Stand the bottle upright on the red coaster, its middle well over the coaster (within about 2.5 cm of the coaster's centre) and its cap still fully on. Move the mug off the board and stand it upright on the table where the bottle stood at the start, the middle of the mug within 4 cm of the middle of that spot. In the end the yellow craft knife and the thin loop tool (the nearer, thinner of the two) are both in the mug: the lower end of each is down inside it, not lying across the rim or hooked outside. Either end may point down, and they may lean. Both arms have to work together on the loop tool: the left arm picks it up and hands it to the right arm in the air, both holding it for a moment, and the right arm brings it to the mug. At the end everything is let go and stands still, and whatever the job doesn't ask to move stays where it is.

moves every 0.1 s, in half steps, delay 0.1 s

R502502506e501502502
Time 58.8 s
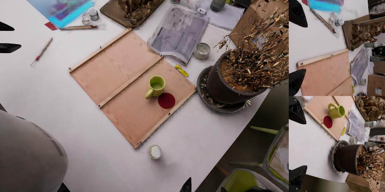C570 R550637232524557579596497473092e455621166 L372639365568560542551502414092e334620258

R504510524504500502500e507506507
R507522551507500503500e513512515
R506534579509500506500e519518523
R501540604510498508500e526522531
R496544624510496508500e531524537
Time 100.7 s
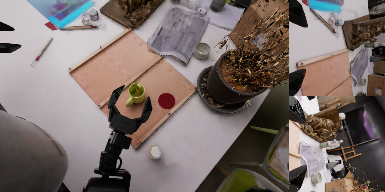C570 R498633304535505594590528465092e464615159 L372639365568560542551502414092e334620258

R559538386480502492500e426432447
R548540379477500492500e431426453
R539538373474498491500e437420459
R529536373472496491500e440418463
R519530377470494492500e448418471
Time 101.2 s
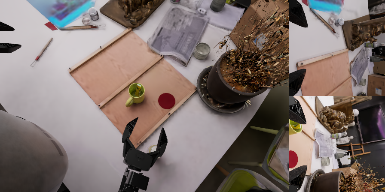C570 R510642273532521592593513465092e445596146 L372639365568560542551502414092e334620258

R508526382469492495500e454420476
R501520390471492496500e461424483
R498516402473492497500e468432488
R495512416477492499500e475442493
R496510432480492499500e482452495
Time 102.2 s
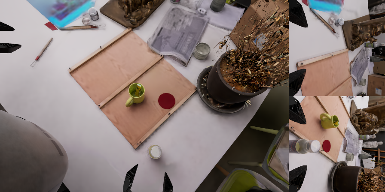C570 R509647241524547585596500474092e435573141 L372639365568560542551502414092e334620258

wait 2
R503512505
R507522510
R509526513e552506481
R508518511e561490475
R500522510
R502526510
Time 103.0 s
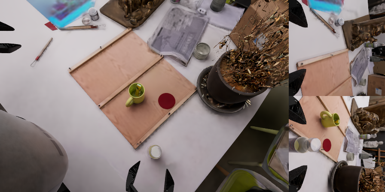C570 R511652243524547585596499474092e442575138 L372639365568560542551502414092e334620258

R506528513e539516493
R507526514e543514492
R503528515
R504522512
R504522509
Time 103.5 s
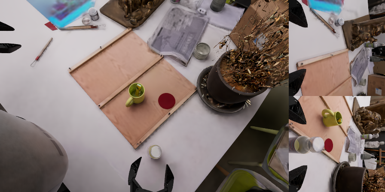C570 R512657246524547585596499474092e448579138 L372639365568560542551502414092e334620258

R504526509
R504530512
R505530514e519524503
R502522510e518518502
R502522510
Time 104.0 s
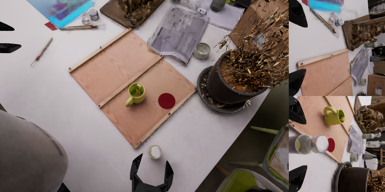C570 R513664249524547585596500473092e451584139 L372639365568560542551502414092e334620258

R504526512
R505528514
R504528512
R504524509
R504524509
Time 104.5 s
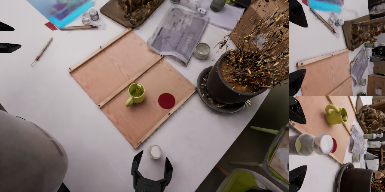C570 R514670252524547585596500474092e454590141 L372639365568560542551502414092e334620258

R504526512
R505528514
R503516508
R502506503500500500470
R500502500500500500470
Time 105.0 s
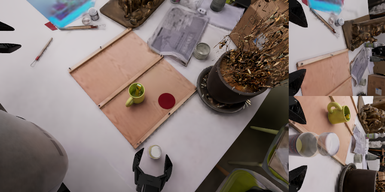C570 R514674254523547585596500474088e455594143 L372639365568560542551502414092e334620258

R500502500500500500475
R500502500500500500489
hold
hold
hold
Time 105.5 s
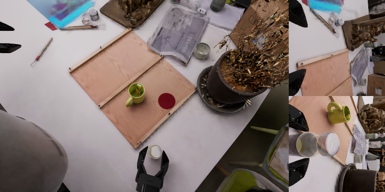C570 R514675254523547585596500474063e455594143 L372639365568560542551502414092e334620258

hold
R500500500500500500477
R500500500500500500477
R500500500500500500483
R500500500500500500487
R500500500500500500487
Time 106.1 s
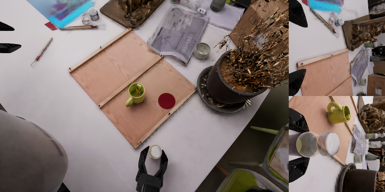C570 R514675254523547585596500474054e455595143 L372639365568560542551502414092e334620258

R500500500500500500487
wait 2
R504480509500502500490
R505460518
R514438551502508499490
R522434577502512499490
R522424594506512498490
R523424596506512498490
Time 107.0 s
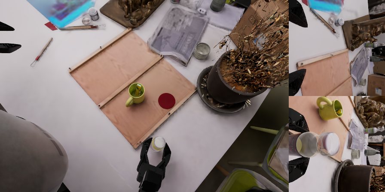C570 R519664266531549582594500465054e457598145 L372639365568560542551502414092e334620258

R519432584504510499490
R517438573505508497490
R508460543505504497490
R499478520
R500494503
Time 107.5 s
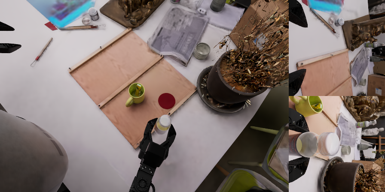C570 R522654279536547580591499459054e461607151 L372639365568560542551502414092e334620258

R500494503
R500494503
R500494503
R501496502
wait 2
R500500507e507504503
R505506528504502502490e520520515
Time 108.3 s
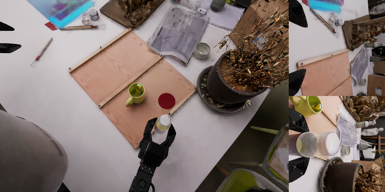C570 R522654280537547581591500459053e462608152 L372639365568560542551502414092e334620258

R507516556507504507490e538538534
R510524578509506506490e557550550
R512526594508506504490e572552565
R512534601503506505490e581550575
R515532599500506503490e586542582
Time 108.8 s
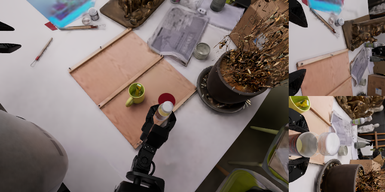C570 R525660299540544580588507453053e476618164 L372639365568560542551502414092e334620258

R521530590496506498490e586528582
R528528575494506495490e580516576
R528526558493506493490e570506566
R527520539493506493490e554500550
R518512522494502495490e533498530
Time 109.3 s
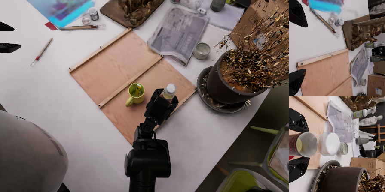C570 R531666314546546576585503447053e492623179 L372639365568560542551502414092e334620258

R508506509e514498512
R504504499
R502506496
R502504499
R502504499
R502504499
R500504497
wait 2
R500514500
R500524500
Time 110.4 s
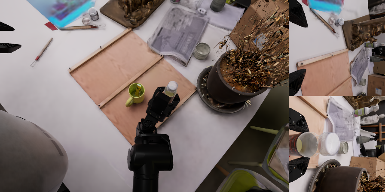C570 R534668316548546575584500446053e496623183 L372639365568560542551502414092e334620258

R497522500
R497520500
R498522501
R497518500498500501514
R497506500500500500513
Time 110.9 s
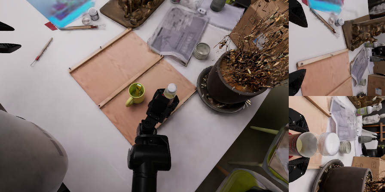C570 R534673316548547574584499446054e495623183 L372639365568560542551502414092e334620258

R498502501500500500511
R497504500500500500505
R497504500
R497504500
hold
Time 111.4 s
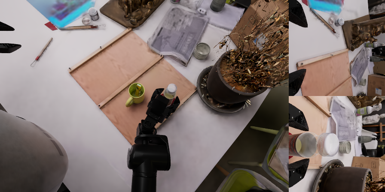C570 R534673316548546575584499446065e495624184 L372639365568560542551502414092e334620258

hold
R500500500500500500527
R500500500500500500527
R500500500500500500521
R500500500500500500508
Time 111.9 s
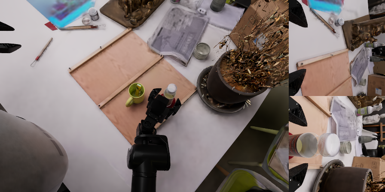C570 R533673316548546574584499446088e494624183 L372639365568560542551502414092e334620258

hold
hold
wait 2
R487486482
R477470463
R466456444
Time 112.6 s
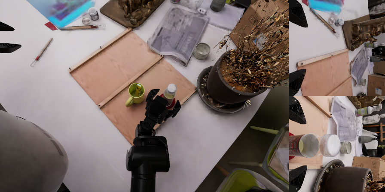C570 R531671313548547574584500446092e494622180 L372639365568560542551502414092e334620258

R459448434
R471456459
R491466487
R503478500
R503490500
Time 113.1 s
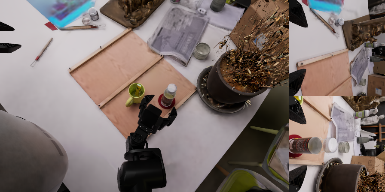C570 R525662305548547575584500446092e495617171 L372639365568560542551502414092e334620258

R502496499
R502496499
R502496499
R503496500
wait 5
R480508509497494502500e495506506
R428524530492480506500e480522521
R373534552489466508500e463540538
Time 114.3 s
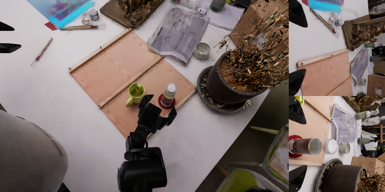C570 R522663306545549575586499449092e494618172 L372639365568560542551502414092e334620258

R343538558486460507500e455546551
R355526550489462508500e458540551
R399512534493474507500e470526538
R460500516500492503500e487512516
R490498507
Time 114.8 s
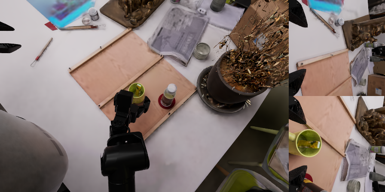C570 R493670316520559578597500475092e486626182 L372639365568560542551502414092e334620258

hold
hold
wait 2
R502512506
R504520512
R503524515
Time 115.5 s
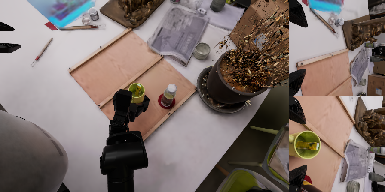C570 R493672317521558579597500475092e485627183 L372639365568560542551502414092e334620258

R501516512
R501516512
R503520515
R504524517
R502518513
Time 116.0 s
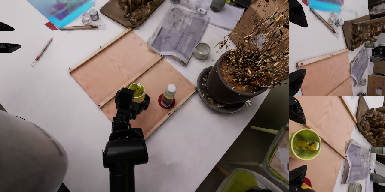C570 R494677321521558579597500475092e485628186 L372639365568560542551502414092e334620258

R502518513
R501522516
R504524517
R500514510498498501468
R500504503498498501468
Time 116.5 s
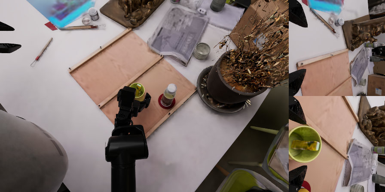C570 R495681324520558579597500475090e485629189 L372639365568560542551502414092e334620258

R498500501500500500473
R498500501500500500483
R498500501500500500483
R500500500500500500483
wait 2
R505480487
R509460472
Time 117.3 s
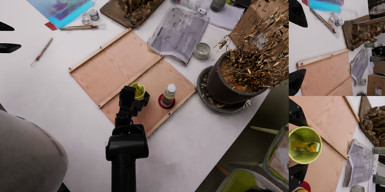C570 R494682323519560578597500476078e486628187 L372639365568560542551502414092e334620258

R522438448
R530430428
R534432413
R533432411
R533432411
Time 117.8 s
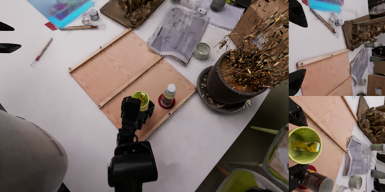C570 R500667304519560578597500476078e489618170 L372639365568560542551502414092e334620258

R533432411
R533432411
R532432409
R527442423
R522454434
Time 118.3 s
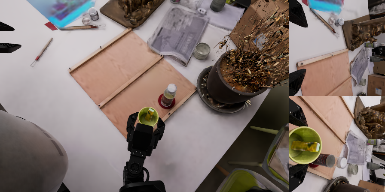C570 R508652282520559578597500475078e490599150 L372639365568560542551502414092e334620258

R512472465
R505488489e502478489
R500492503e509490499
R500494503
R502494503
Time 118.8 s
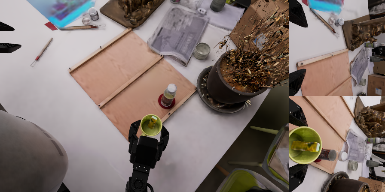C570 R509649277520559578597500475078e488591144 L372639365568560542551502414092e334620258

R502494503
R502494503
R500496503
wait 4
R513510494503506500490e486504498
R544542472503524500490e450512491
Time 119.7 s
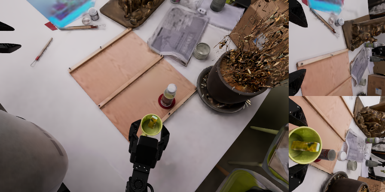C570 R510648278521558579597500475078e486591144 L372639365568560542551502414092e334620258

R564592434500542503490e409522488
R552628403498548504490e378522490
R514636390496544505490e371516497
R478622401493534507490e386508504
R468580437495520506490e426502505
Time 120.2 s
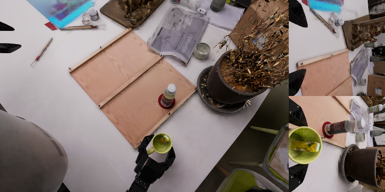C570 R520673258548557566581500442078e464595143 L372639365568560542551502414092e334620258

R482534474497508502490e469500504
R494510492
R499504496
R499504496
R498504497
R498504497
R499504498
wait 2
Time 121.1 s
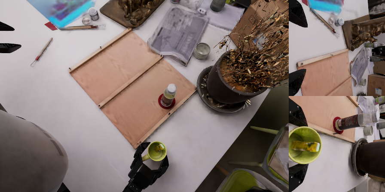C570 R518677254550559564579500439078e456596143 L372639365568560542551502414092e334620258

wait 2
R500512500
R500524500
R500518500
R500514503
R500518503
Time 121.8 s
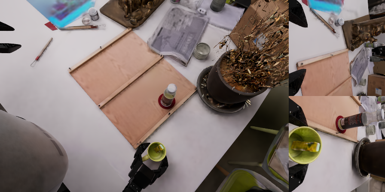C570 R518681254550559563579499439078e456597144 L372639365568560542551502414092e334620258

R498514501501500502515
R498504501501500502515
R498502501500500500513
R499504498500500500506
R498504497
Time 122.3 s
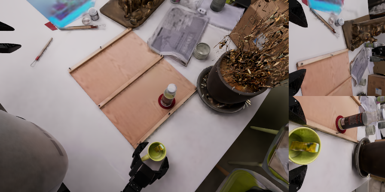C570 R518682255550558564579500439092e456598145 L372639365568560542551502414092e334620258

R498506497
R496504498
hold
R494486492
R490468485
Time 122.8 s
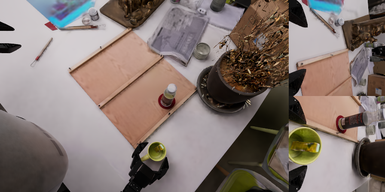C570 R518682254550558564579500439092e456597144 L372639365568560542551502414092e334620258

R485448481
R483440475
R489462484
R497486492
R502496499
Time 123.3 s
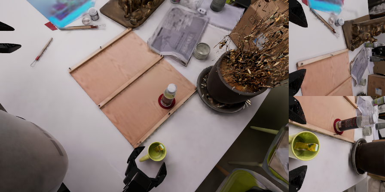C570 R514673250550559564579500439092e453588140 L372639365568560542551502414092e334620258

R501496502
R502496503
R502496503
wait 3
L499502506501500502500e498500504
L493510522506500508500e492498513
L486518544511502519500e483496524
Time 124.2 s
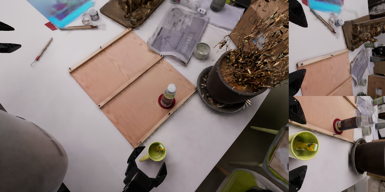C570 R515672250550558564579500439092e453588140 L371639367567561543551505414092e332620260

L483526563515504529500e476494539
L484528582522508536500e471490549
L486530595528512544500e468486559
L491530606531518552500e465482568
L503526610536524555500e463476577
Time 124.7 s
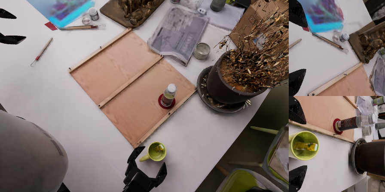C570 R515672250550558564579500439092e453588140 L365645387548570553540537416092e326618270

L516522611539530560500e464470581
L530524603542538564500e466464584
L550524592543548565500e468456588
L560534573540556567500e474450589
L567548554535564568500e480446587
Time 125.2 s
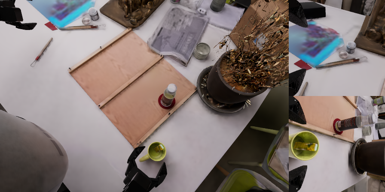C570 R515672250550558564579500439092e453588140 L373650416528565570472576441092e318607292

L565566530531570569500e485442584
L549584507522572567500e489438578
L526600485514572566500e493436573
L492608471507570563500e498436567
L461610461499566562500e502438559
